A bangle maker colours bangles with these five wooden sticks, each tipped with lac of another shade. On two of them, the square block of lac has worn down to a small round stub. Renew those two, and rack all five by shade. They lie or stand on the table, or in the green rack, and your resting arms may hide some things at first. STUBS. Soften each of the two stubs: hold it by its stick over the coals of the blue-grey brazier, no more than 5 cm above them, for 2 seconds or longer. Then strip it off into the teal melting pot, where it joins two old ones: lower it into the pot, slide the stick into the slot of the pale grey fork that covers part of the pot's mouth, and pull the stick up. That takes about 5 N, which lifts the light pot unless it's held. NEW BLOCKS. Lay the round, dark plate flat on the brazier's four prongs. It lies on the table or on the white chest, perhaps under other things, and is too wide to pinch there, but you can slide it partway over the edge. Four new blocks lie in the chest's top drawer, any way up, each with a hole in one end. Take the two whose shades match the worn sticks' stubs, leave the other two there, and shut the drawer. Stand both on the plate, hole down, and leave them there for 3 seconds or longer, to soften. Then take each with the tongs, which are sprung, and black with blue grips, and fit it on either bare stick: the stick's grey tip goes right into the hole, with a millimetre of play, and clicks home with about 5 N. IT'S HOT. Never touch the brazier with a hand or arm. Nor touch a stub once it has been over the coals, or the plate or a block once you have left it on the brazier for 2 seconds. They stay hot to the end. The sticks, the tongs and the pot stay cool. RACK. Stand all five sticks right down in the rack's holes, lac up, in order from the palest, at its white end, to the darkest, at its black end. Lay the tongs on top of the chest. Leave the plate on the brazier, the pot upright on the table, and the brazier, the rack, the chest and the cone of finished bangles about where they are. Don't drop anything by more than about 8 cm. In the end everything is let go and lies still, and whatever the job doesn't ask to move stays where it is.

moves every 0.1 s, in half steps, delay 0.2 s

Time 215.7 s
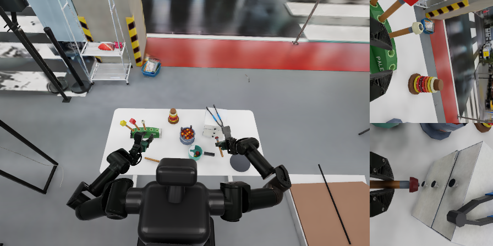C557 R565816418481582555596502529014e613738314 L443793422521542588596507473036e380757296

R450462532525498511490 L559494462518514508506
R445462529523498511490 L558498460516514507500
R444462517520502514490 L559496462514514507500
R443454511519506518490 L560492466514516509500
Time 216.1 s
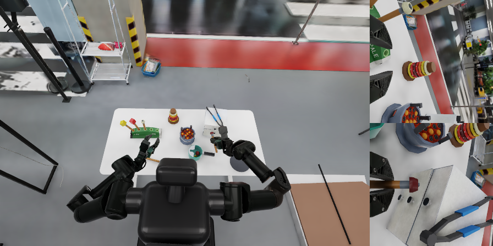C557 R555809423475570567595504532014e613741311 L454792415527532591593517466040e380757292

R440454508519504518490 L560490468516516509500
R464472504510502510490 L536494479509508504500
R463470500507506513490 L542490486509508502500
R453456503510510518490 L555478489516512507500
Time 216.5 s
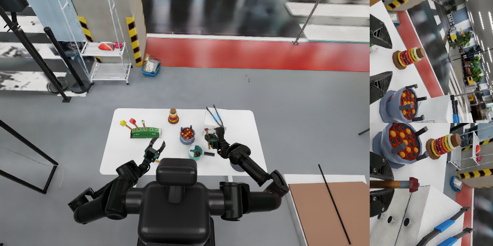C557 R544802426470558576595510530014e612744309 L464790409534524591588527460041e381758291

R438450498511508522490 L568476484518514506500
R463470498507504513490 L543486490509508504500
R461470501506506515490 L537484502506506501500
R451460503507512523490 L545470510513508501500
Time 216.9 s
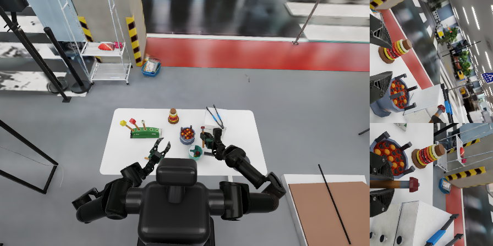C557 R535795425468550581595519526014e609749307 L474786406539516590583535457041e384761292

R442460499508508525490e467544489 L547472510513508501500
R445464500506508525490 L535480510508506500500
R444460505507512529490 L527482512506504499500
R453468503505508523490 L519486510
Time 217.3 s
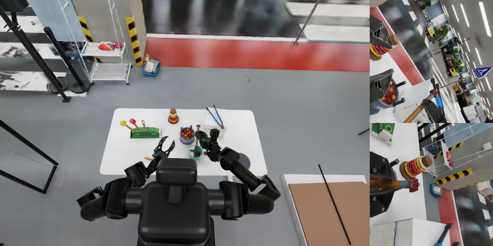C557 R526788425466541585592532521014e604755306 L482781407544510589581539456041e387764295

R451472503506508525490 L509496504
R447464510507512531490 L504498501
R460480503503506522490
R466482506503506522490
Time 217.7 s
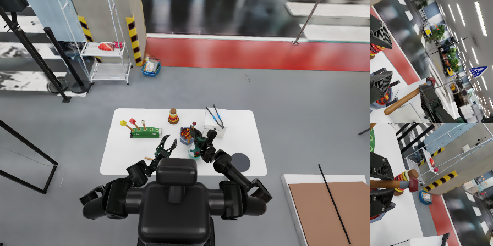C557 R516781426466530589586548517014e596763304 L485779409544508589580540456041e389765297

R463474510506510525490
R460482505505508521490
R468486505502506518490
R475486506502504518490
